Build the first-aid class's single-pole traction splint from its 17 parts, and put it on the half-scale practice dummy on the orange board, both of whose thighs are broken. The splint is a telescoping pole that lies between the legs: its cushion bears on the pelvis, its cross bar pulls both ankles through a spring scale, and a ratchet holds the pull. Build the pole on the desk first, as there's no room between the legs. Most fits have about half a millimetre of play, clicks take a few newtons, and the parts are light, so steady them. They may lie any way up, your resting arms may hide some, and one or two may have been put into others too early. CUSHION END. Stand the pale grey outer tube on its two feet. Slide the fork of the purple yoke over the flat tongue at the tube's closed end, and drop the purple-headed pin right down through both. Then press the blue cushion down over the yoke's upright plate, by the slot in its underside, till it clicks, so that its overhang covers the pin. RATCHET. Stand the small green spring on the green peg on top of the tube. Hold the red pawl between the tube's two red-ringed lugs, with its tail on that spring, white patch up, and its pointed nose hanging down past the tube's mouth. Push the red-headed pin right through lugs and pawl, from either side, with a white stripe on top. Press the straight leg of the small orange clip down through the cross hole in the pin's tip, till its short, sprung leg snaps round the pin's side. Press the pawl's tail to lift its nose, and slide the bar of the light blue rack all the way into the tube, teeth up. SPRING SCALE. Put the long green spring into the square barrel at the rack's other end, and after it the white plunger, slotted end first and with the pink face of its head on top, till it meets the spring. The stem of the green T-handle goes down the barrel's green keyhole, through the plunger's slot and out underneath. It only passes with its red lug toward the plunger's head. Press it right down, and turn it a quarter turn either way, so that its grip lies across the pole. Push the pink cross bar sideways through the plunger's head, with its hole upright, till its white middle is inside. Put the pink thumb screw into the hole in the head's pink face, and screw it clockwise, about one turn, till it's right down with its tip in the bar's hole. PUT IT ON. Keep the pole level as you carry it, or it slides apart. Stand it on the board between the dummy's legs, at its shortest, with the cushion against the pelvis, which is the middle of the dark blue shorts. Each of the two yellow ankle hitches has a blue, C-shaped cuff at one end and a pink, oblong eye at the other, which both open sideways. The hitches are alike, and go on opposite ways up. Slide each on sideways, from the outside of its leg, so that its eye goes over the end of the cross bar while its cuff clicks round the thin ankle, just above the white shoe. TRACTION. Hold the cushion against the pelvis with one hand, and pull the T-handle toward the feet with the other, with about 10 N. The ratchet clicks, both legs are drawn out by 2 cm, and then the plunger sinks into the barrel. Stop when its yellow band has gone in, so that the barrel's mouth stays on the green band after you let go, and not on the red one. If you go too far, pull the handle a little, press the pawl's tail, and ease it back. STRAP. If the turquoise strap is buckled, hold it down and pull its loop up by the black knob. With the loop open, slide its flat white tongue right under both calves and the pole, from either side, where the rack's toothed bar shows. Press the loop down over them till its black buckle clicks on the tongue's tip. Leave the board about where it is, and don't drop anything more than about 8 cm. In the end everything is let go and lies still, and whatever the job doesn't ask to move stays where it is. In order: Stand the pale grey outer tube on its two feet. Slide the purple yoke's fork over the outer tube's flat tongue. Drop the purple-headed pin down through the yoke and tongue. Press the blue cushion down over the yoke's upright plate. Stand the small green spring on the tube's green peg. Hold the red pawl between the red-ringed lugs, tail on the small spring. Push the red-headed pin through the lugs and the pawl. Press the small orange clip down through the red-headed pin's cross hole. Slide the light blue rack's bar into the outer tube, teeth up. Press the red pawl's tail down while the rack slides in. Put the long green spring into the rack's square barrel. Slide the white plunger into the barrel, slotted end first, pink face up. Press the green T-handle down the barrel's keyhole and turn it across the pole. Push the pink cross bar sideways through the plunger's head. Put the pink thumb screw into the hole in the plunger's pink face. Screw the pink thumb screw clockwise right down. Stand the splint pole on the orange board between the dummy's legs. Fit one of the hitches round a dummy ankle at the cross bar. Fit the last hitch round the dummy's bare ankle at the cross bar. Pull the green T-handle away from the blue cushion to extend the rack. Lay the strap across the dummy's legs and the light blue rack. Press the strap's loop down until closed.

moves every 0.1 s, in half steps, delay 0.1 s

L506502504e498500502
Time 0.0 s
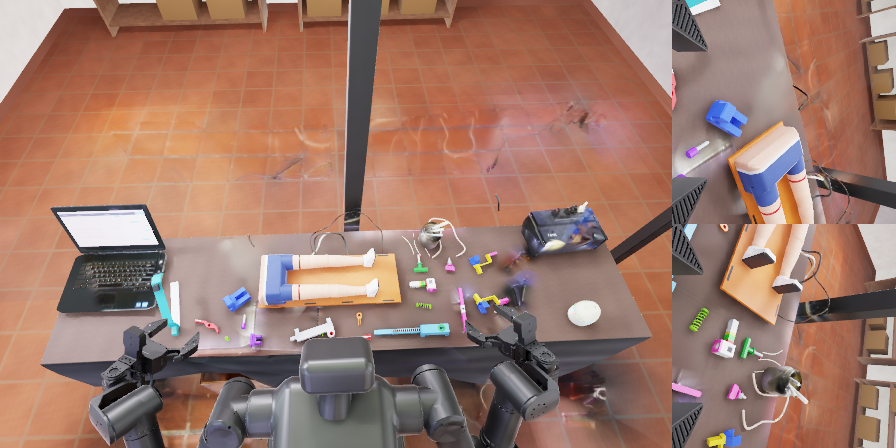C558 R606775342465558574591501542108e595789244 L386779331528559576594500466108e401782222

L523512519500506500500e492500508
L550524539498514498500e483500517
L577534554496522496500e475500527
L603542560496526496500e472500533
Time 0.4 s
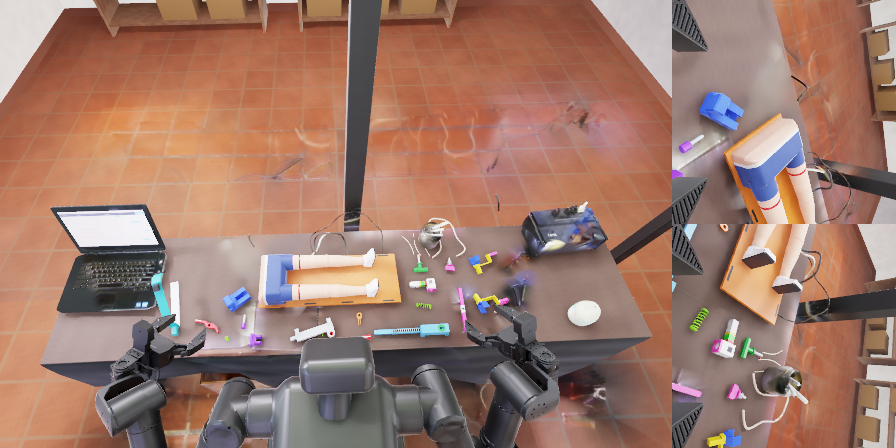C558 R606775342465558574591501542108e595789244 L394783337534559573591499458108e399782225

L625550557494530496500e472500535
L642558548492532496500e470498538
L654562534492532496500e470498538
L659566515490534495500e472496539
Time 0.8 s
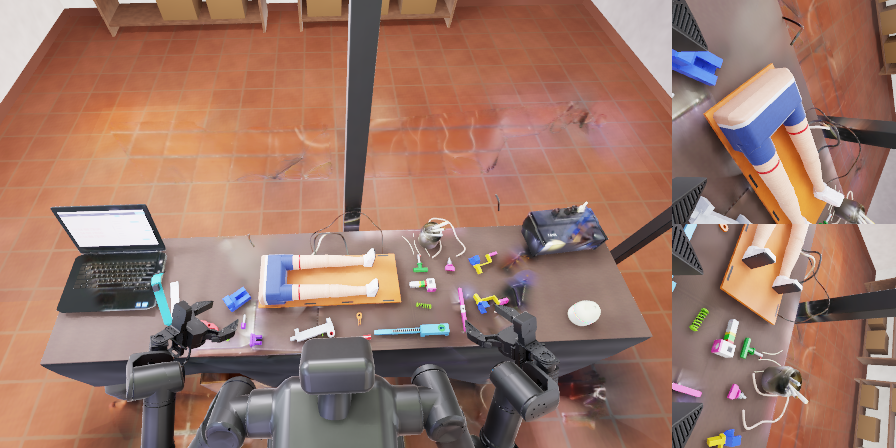C558 R606775342465558574591501542108e595789244 L421794348549561562581494441108e393781232

L659566495488534495500e472494539
L650564476486530497500e474494537
L634560461486526497500e478494531
L615554454488522497500e483492525
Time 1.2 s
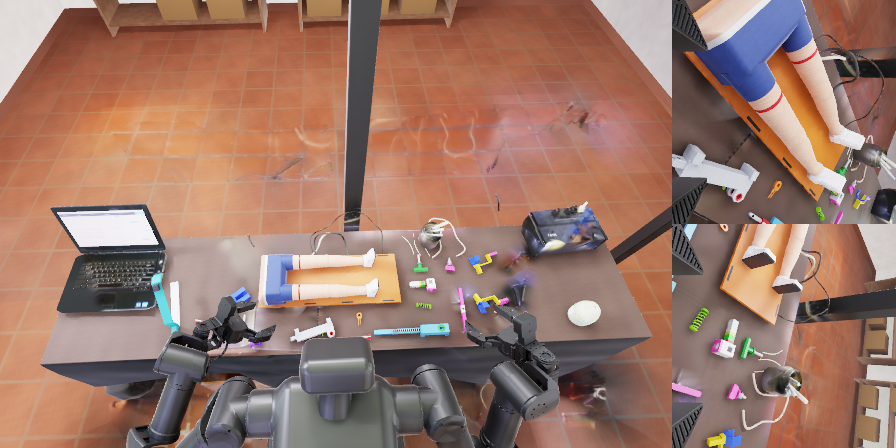C558 R606775342465558574591501542108e595789244 L450807344562565545567487427108e388780239

L591546455488518497500e485494519
L566534460490514499500e489496517
L539520474496510500500e493496512
L517508487e498498504
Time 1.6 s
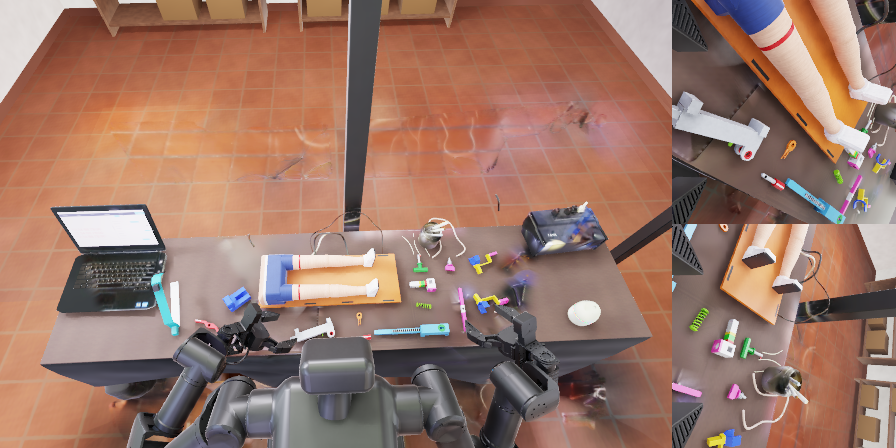C558 R606775342465558574591501542108e595789244 L464814337566566535560482422108e386779242

L504502496
hold
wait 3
L504500500e500502506
L514496501500502500500e499504512
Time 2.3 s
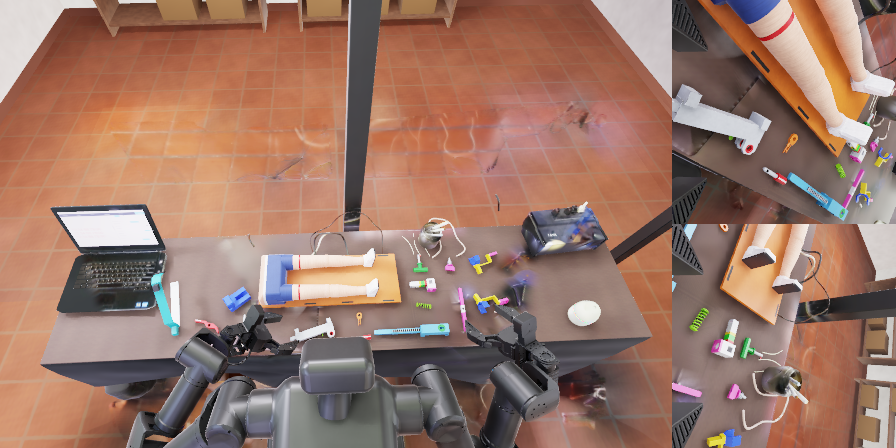C558 R606775342465558574591501542108e595789244 L465814337567566534559482421108e385779243

L526490505504506498500e499506522
L540484508506510496500e496508532
L550482509508512496500e494508542
L558480509508514498500e493506552
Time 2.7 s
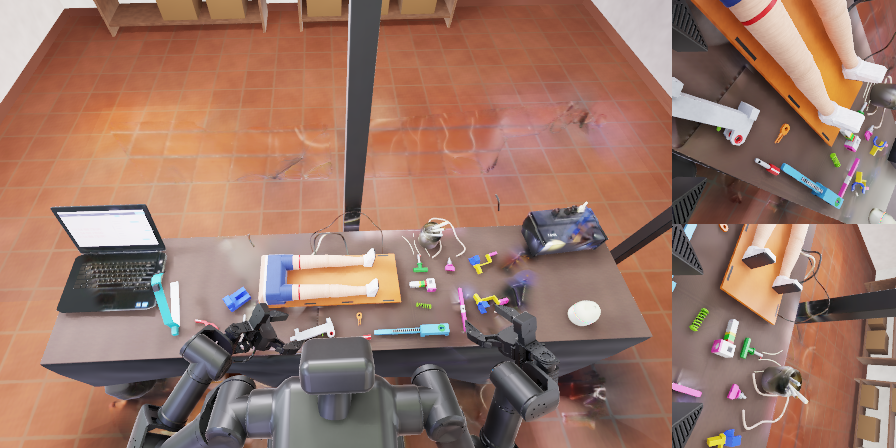C558 R606775342465558574591501542108e595789244 L472812338570564533554483417108e385780249

L566478504508516498500e493506560
L566478502510518499500e493500564
L566480496510520501500e490494566
L565484492510520503500e490490572
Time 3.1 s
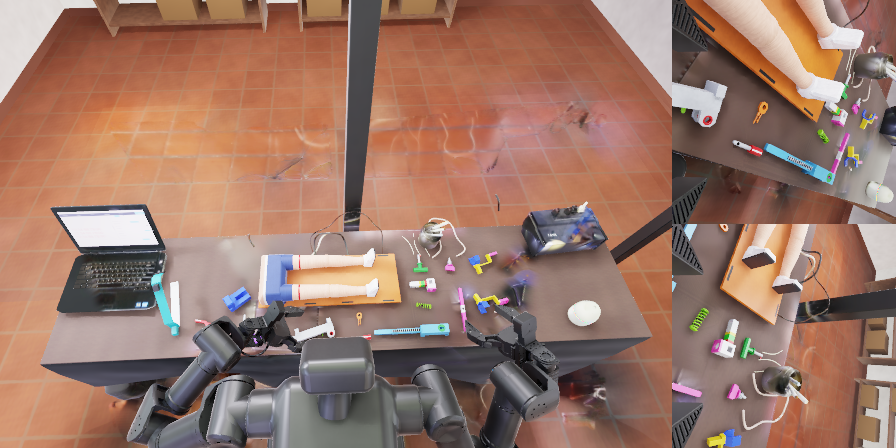C558 R606775342465558574591501542108e595789244 L486807337574561527543488410108e383780261

L559490489510520505500e488484571
L551496487510520507500e488476569
L539504484510518509500e486468567
L529512484507516512500e487462563
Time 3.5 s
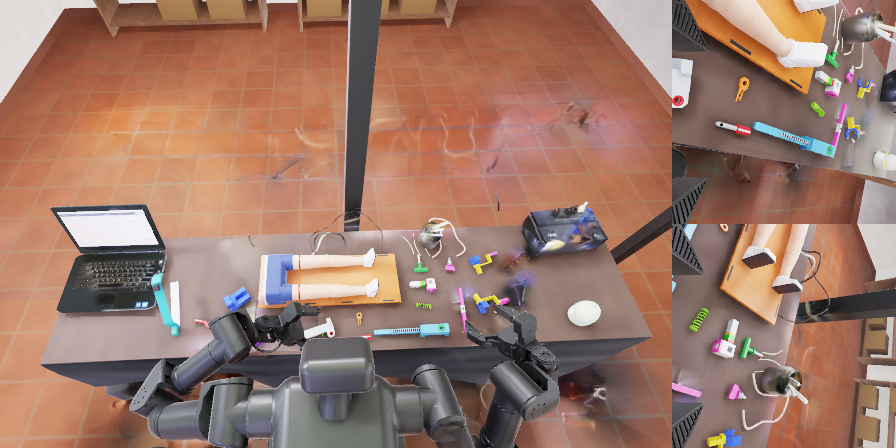C558 R606775342465558574591501542108e595789244 L497806334575563521531496405108e381776275

L517520485505514514500e487458561
L503524490507512516500e485452555
L490530493507508518500e486448545
L480532497505504518500e486446539
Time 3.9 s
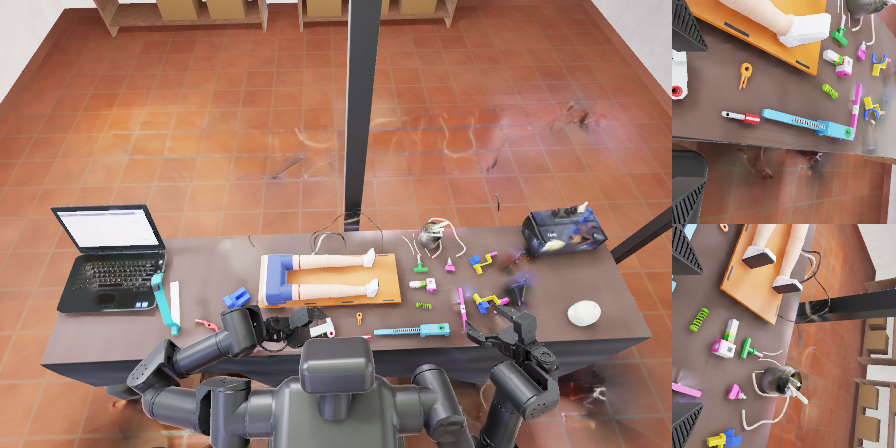C558 R606775342465558574591501542108e595789244 L498811331569570518523502403108e378767286

L470532502505500518500e484446531
L460534508505498520500e485446523
L455532510503496518500e487450517
L451528513503494516500e485452509
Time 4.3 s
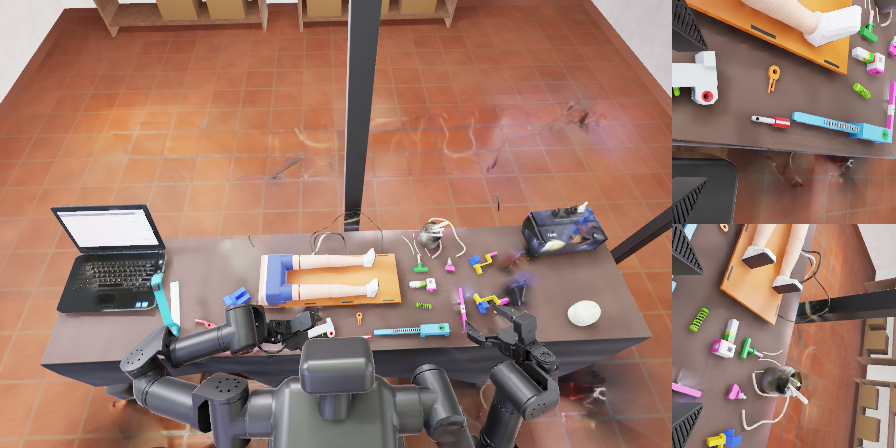C558 R606775342465558574591501542108e595789244 L491818332559578520523507403108e375757291

L447526515503492516500e488454503
L449522517503490514500e490460501
L453518517503490512500e490466499
L457516516501490510500e492470498
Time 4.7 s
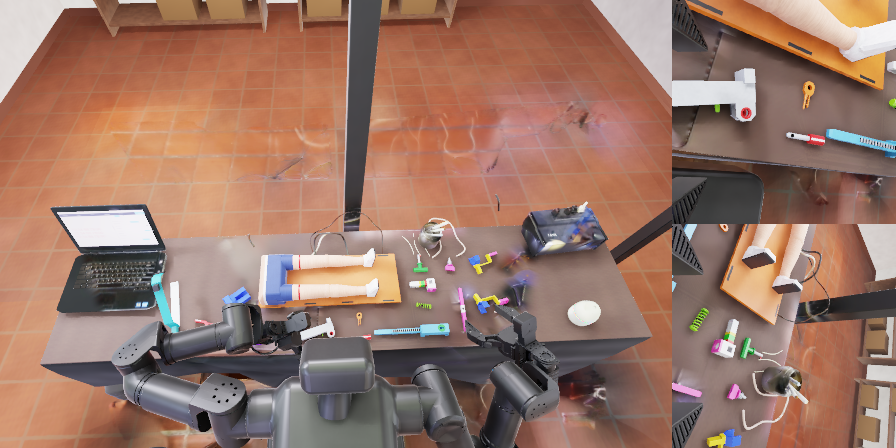C558 R606775342465558574591501542108e595789244 L481823334549583525528512405108e373749291

L463512514502492508500e494476496
L467508512502492508500e494482496
L477506509502494506500e496488496
L486504507e498492496
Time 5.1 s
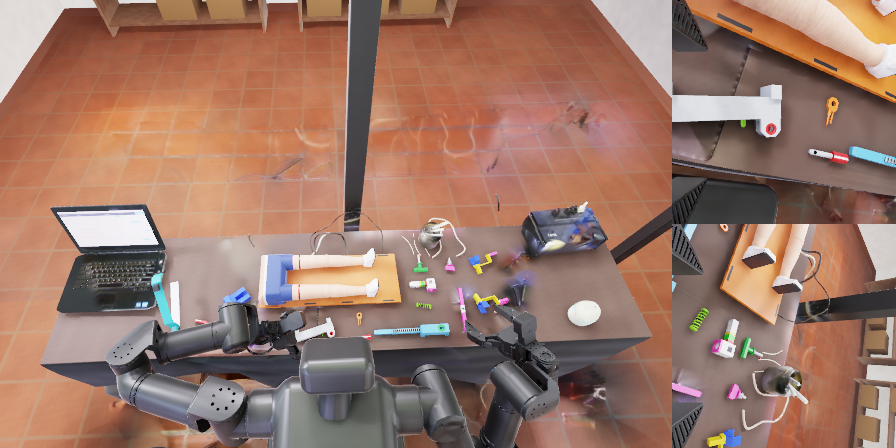C558 R606775342465558574591501542108e595789244 L475825336544586527532514406108e371745290

L492502504e498496496
L498500504
hold
hold
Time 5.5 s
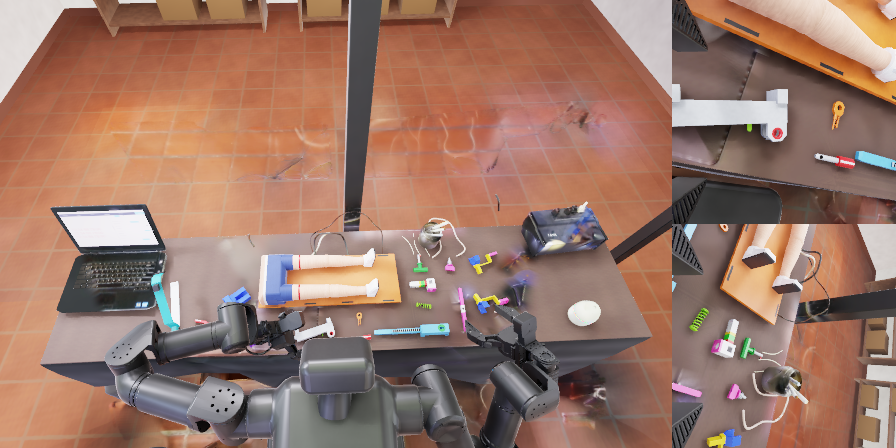C558 R606775342465558574591501542108e595789244 L474825336543586528532514406108e371744290

hold
L502504504500498500460
L504508504500498500460
L506510502500500500460
L506512502500500500460
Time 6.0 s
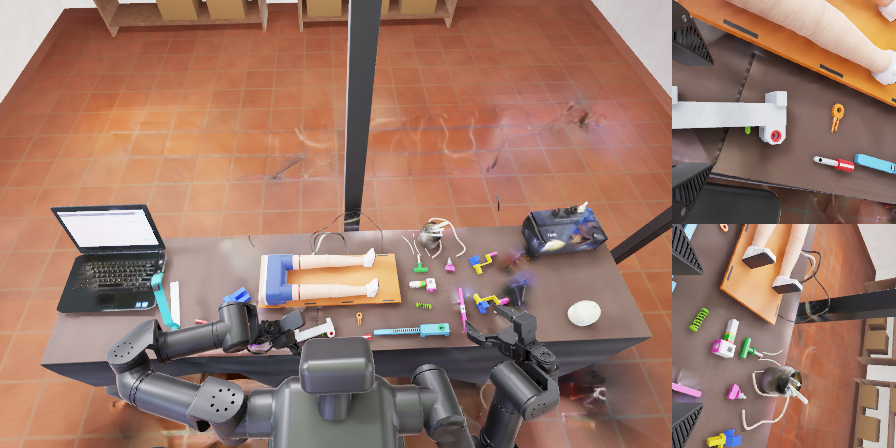C558 R606775342465558574591501542108e595789244 L474826337543586528533514407073e372745292

L510518507500500500467
L512524507500500500477
L508518502500500500488
L506518502
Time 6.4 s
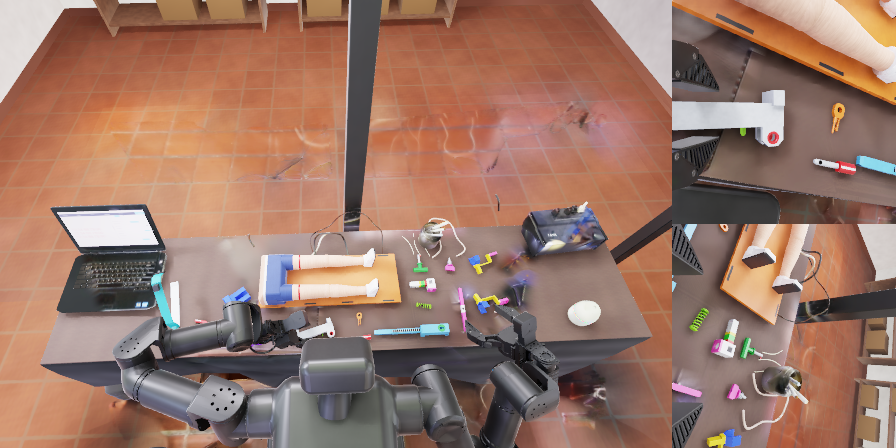C558 R606775342465558574591501542108e595789244 L476830338543586528533514407042e373747294

L510522507
L508518504
L504512500
L504508502
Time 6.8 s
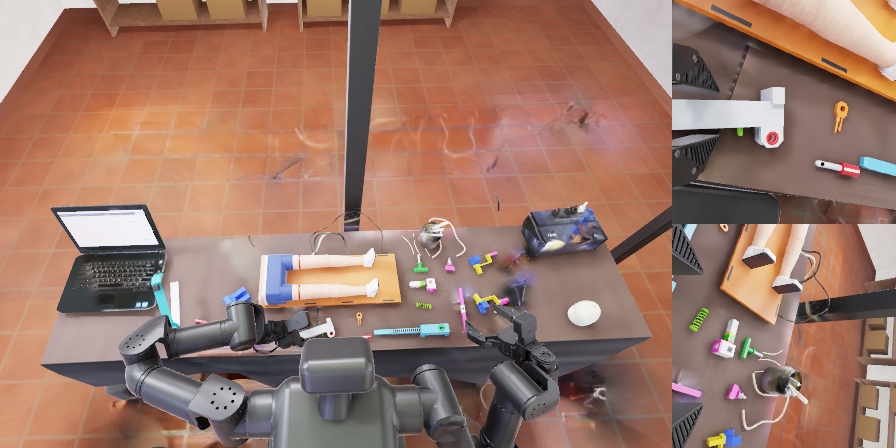C558 R606775342465558574591501542108e595789244 L478832339543586528533515407041e375748296

L504508502
L502506502
L500504500500498500485
L500502500500498500485
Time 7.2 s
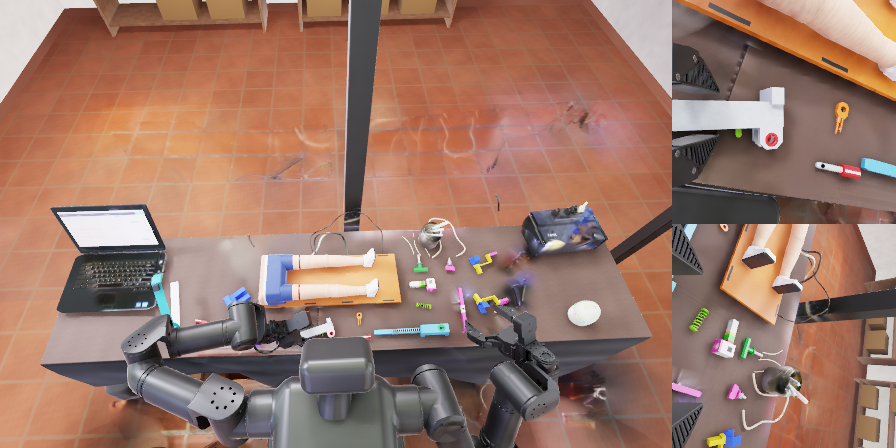C558 R606775342465558574591501542108e595789244 L478834340543586529533515407038e375749296

L500502498500500500488
L500500500500500500495
hold
hold
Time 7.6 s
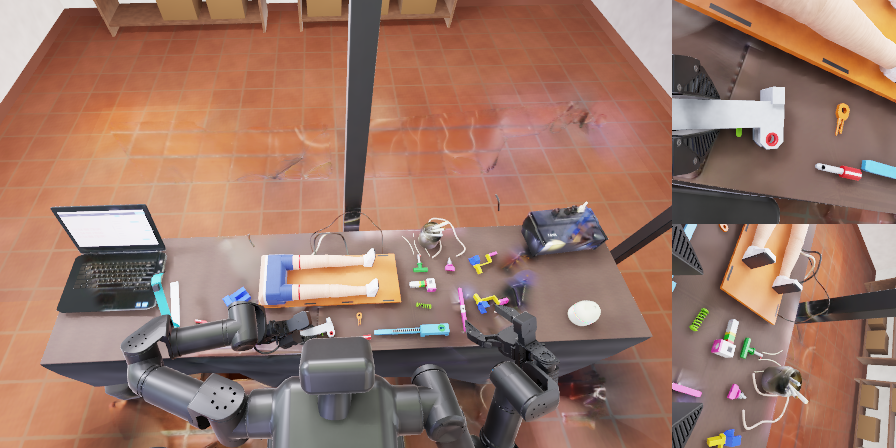C558 R606775342465558574591501542108e595789244 L478834340543586529533515407027e375749296

hold
L500500500500500500489
L500500500500500500489
L500500500500500500490
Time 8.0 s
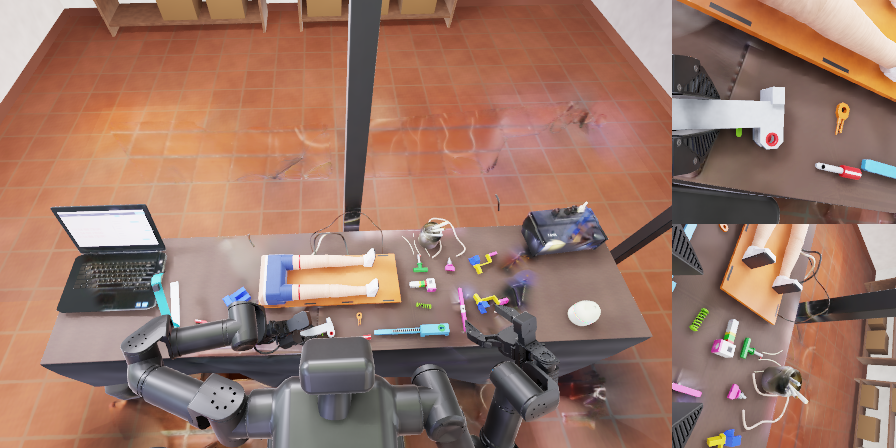C558 R606775342465558574591501542108e595789244 L478834340543586529533514407027e375749296

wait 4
L500496500
L500490500
L500476500
L498462502
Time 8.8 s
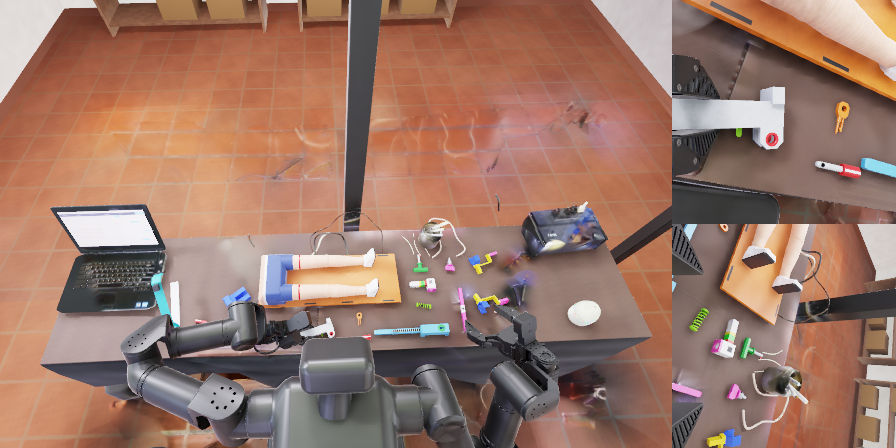C558 R606775342465558574591501542108e595789244 L478832339543586528533513407027e374748296

L490452499
L480446493
L486464495
L496484502
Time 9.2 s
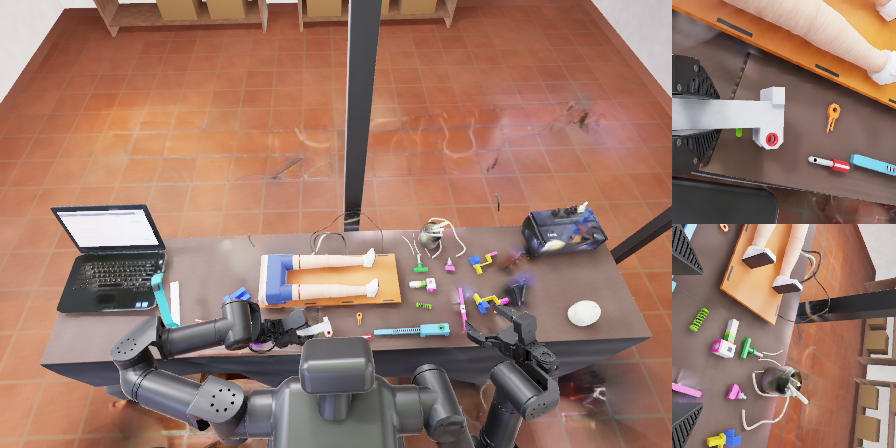C558 R606775342465558574591501542108e595789244 L475824338543586528533514407027e373745293

hold
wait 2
L502500500498502500490e502498504
L508504502488502499490e507496518
L512510505478504497490e516494537
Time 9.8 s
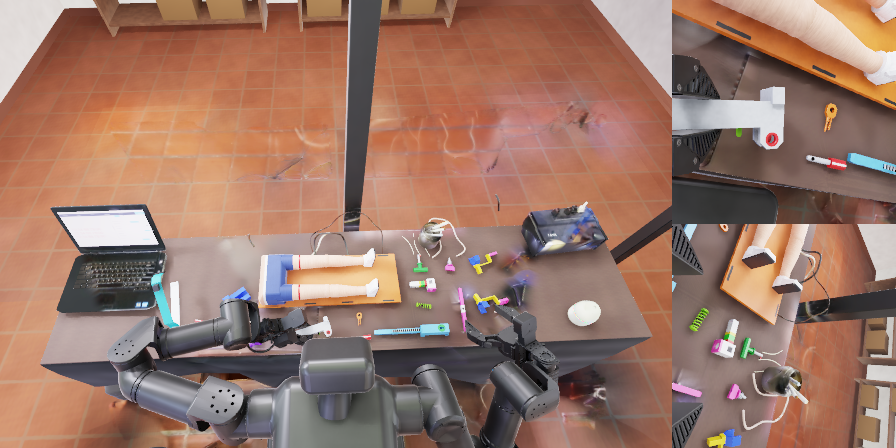C558 R606775342465558574591501542108e595789244 L476824337544587524532510406027e373743295

L515506513470506496490e523484551
L517498517462506496490e532474566
L521480527460504496490e542462574
L518462539458502496490e548450575
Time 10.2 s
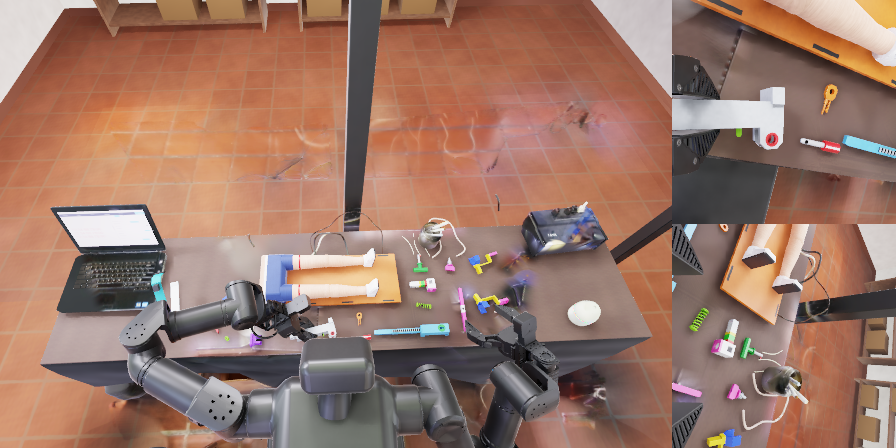C558 R606775342465558574591501542108e595789244 L481823337548588497527482405027e380738306

L519440549460500496490e556438573
L521422563464496494490e559426563
L520404569468494492490e561420553
L520394575474492493490e560418541
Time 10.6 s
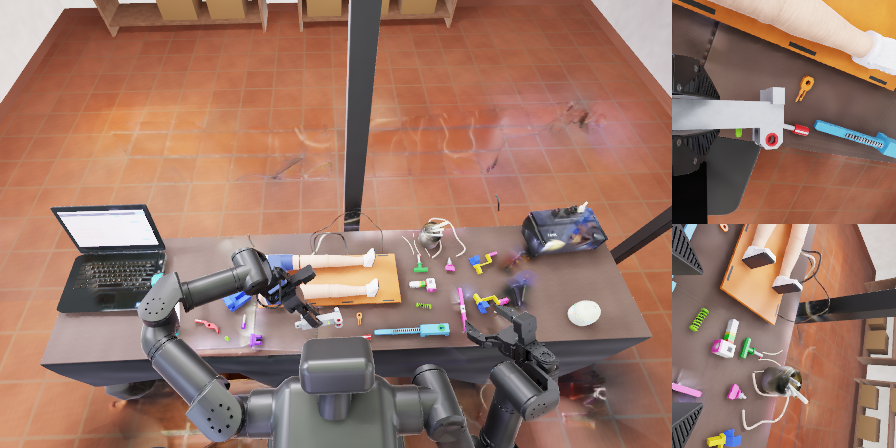C558 R606775342465558574591501542108e595789244 L486807345553580472525454415027e391726319

L520392575482492491490e556424529
L516402567488492493490e547434519
L511422553492492494490e536448510
L506450532496494496490e522468503
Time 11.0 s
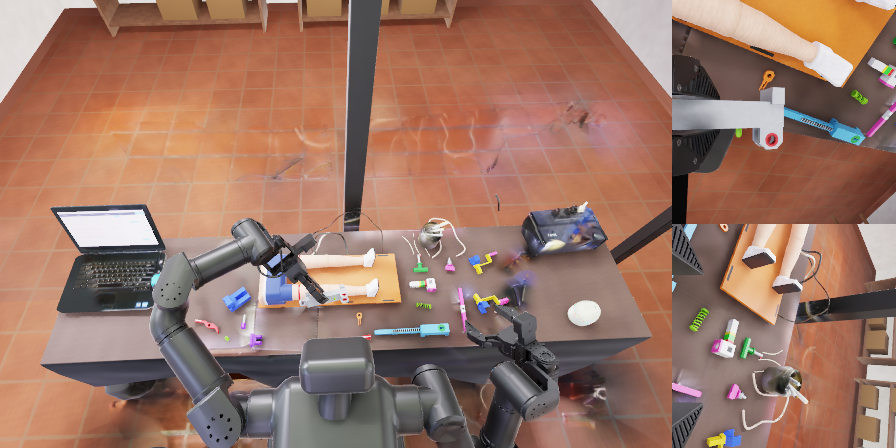C558 R606775342465558574591501542108e595789244 L491787357559573465525442422027e400714324

L499482516e508488500
L500496504
hold
hold
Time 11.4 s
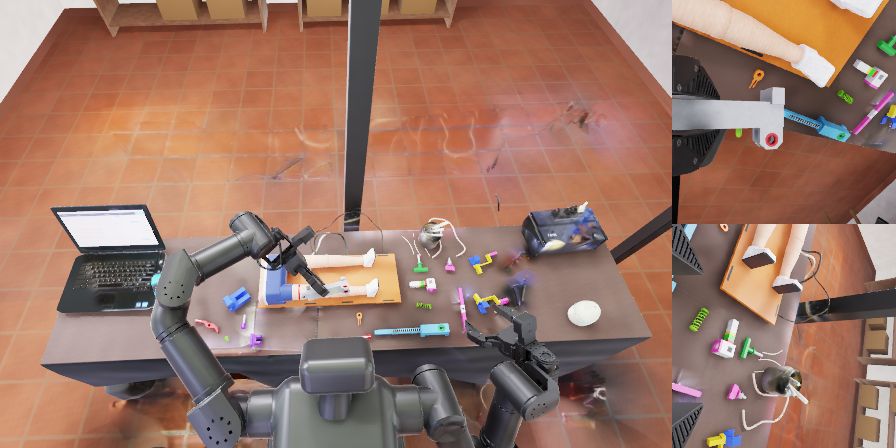C558 R606775342465558574591501542108e595789244 L491784359560572466526442423027e402711324

hold
R498500504500498498500e502500502
R493496518502494494500e507500510
R484490539507488488500e517498521
R473484561509482482500e524496531
R456480576513474477500e532494544
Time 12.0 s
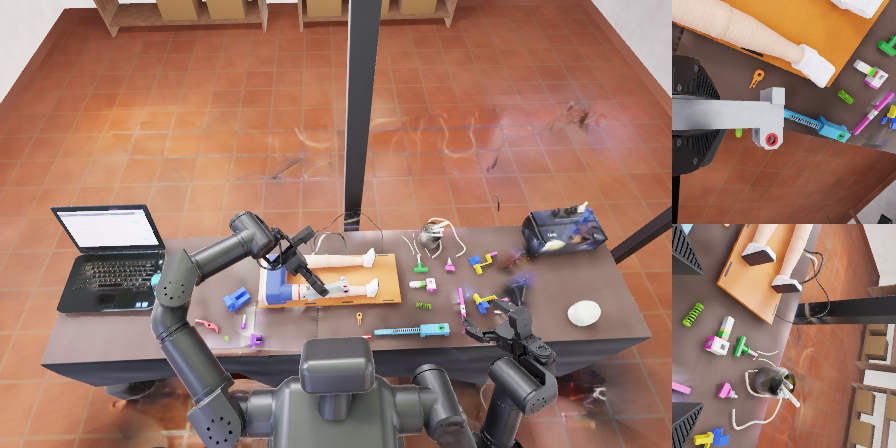C558 R603773349465558573587492548108e598788248 L491784359560572466526442423027e402711324

R441472589518468473500e535492550
R423466596520464471500e541486558
R404458599524462467500e545480565
R384454598528458465500e544474567
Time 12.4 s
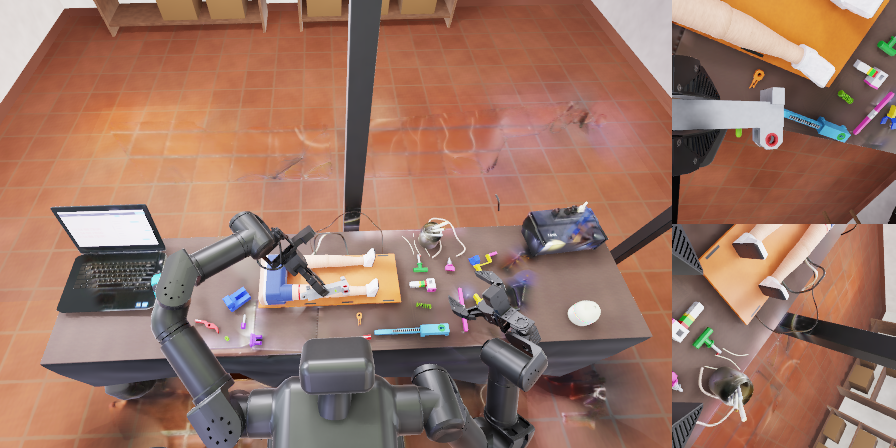C558 R589766368460555573570466563108e606785259 L491784359560572466526442423027e402711324

R365454589532454466500e544468569
R348456576534452468500e542462568
R335464557534450472500e542454568
R328474537531450474500e542446566
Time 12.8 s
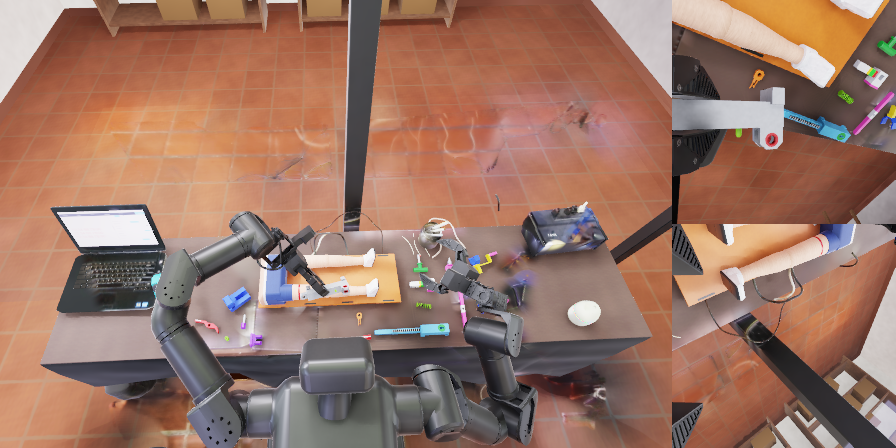C558 R559757384448547571536436568108e614778272 L491784359560572466526442423027e402711324

R327488513529450478500e541440562
R330500489527450481500e537436556
R345518470523452485500e533432548
R364532453517456489500e532430540
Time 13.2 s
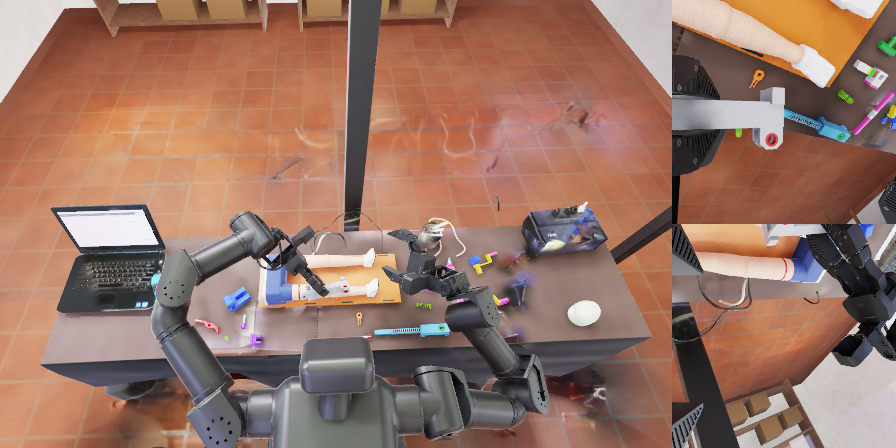C558 R525755383431540560504420559108e622766283 L491784359560572466526442423027e402711324

R387542442510460495500e528428532
R411548435506462496500e525428523
R438554432502468498500e521430515
R457550436498476502500e520434507
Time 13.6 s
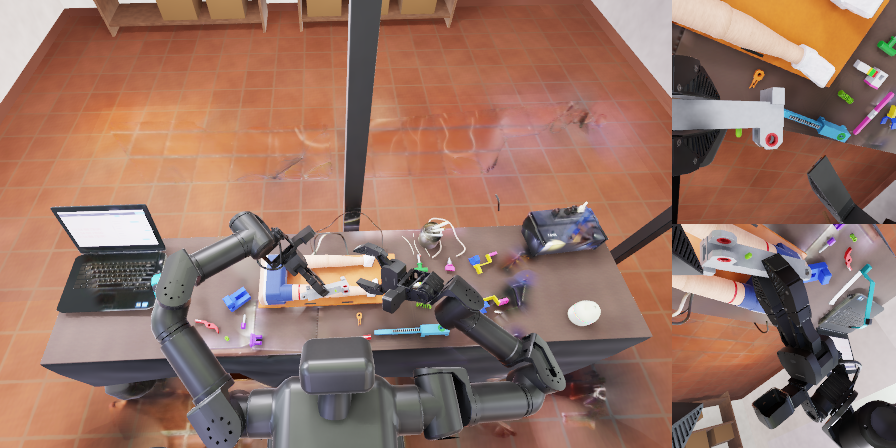C558 R505763370418538542488416553108e627752288 L491784359560572466526442423027e402711324

R475548441496480504500e516438503
R491542447494484504500e514444499
R502536456492490504500e510450495
R508526464492494506500e508456492
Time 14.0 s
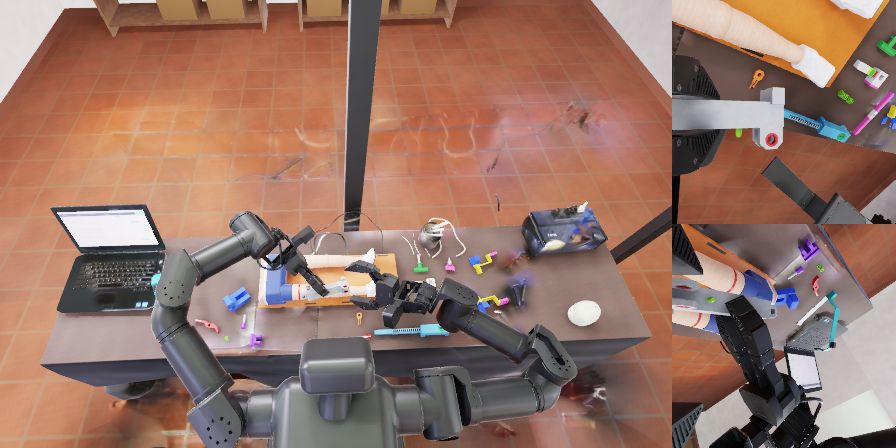C558 R502770358412536531485417554108e630741288 L491784359560572466526442423027e402711324

R511520475494496504500e506464492
R511516485496498502500e504474494
R509508490e502486496
R504504496e502494498
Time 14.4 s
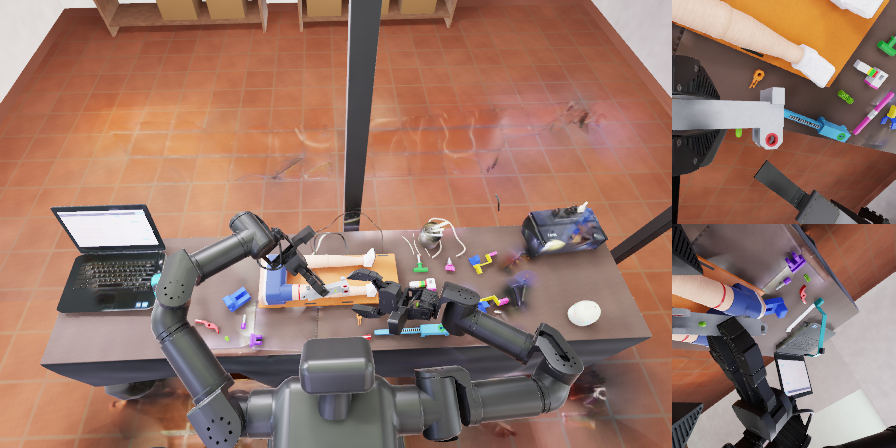C558 R504773354410534528486418556108e631736287 L491784359560572466526442423027e402711324

hold
hold
hold
hold
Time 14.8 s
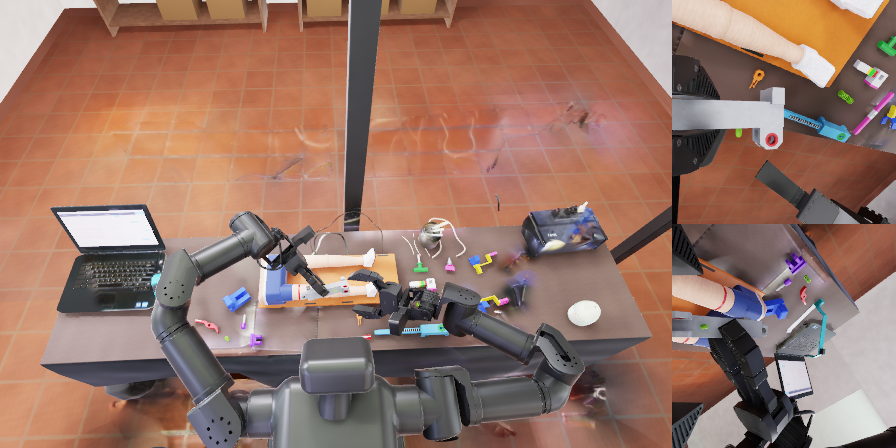C558 R504773354410534528486419556108e631736287 L491784359560572466526442423027e402711324

R500504504e500506502
R503514516500502502500e498518506
R505528526e493528512
R500536528e491532520
R495536524e489528523
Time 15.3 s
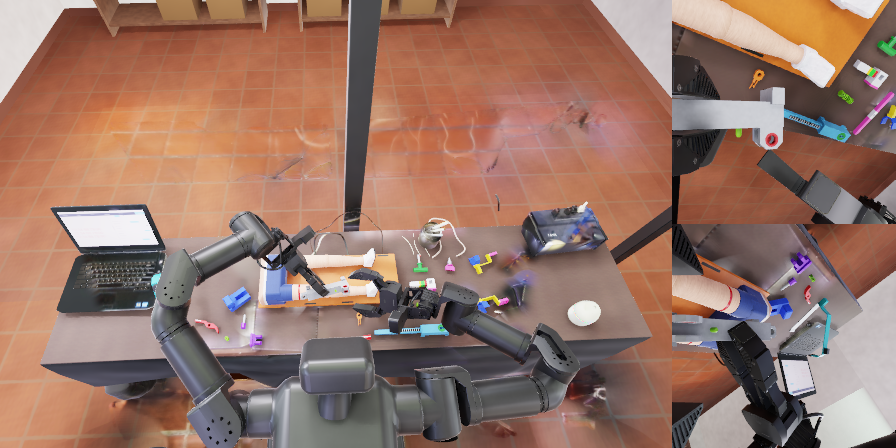C558 R504778358410534529487419557108e630739289 L491784359560572466526442423027e402711324

R493524516500498500500e491518520
R498510508e495508510
hold
hold
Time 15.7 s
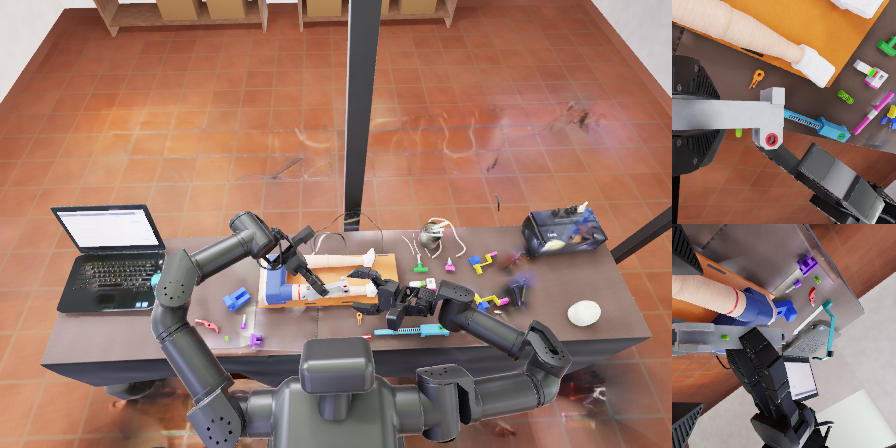C558 R504781360410534528487419557108e629742291 L491784359560572466526442423027e402711324

hold
hold
R496502502500500500460
R492504504498500500460
R490506503498500500460
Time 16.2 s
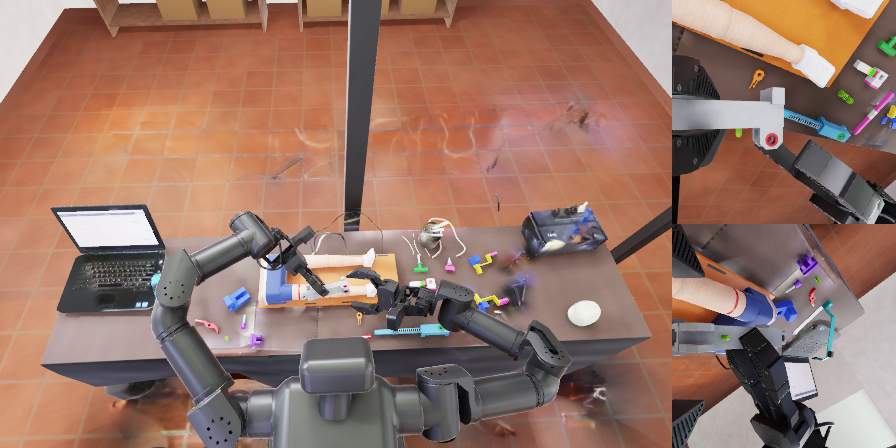C558 R503782360410534528487419557091e628743292 L491784359560572466526442423027e402711324

R490506505498502500460
R490506505500502500466
R486504501500500500476
R486504501500500500487
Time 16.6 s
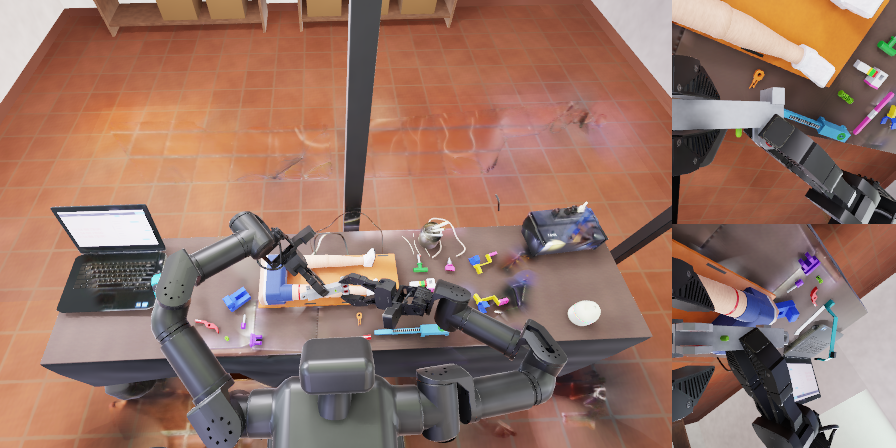C558 R501783361410534528487419557044e627745293 L491784359560572466526442423027e402711324

R488504501500500500495
R490504501
R492502502
R492502504
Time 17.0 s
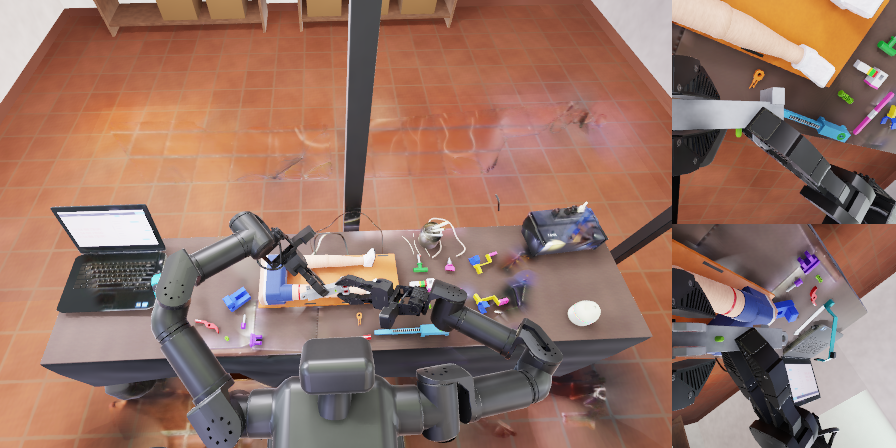C558 R499783362410534528487419557040e626747294 L491784359560572466526442423027e402711324

R494504504
R494504502
R496504504
R496502502
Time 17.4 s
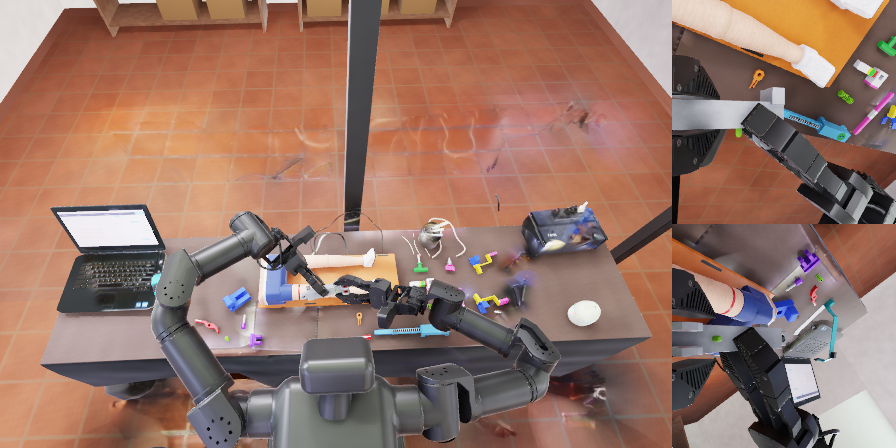C558 R497784362410534528487419557040e626749295 L491784359560572466526442423027e402711324

R496502504
R496502502
R496502502
R496502502
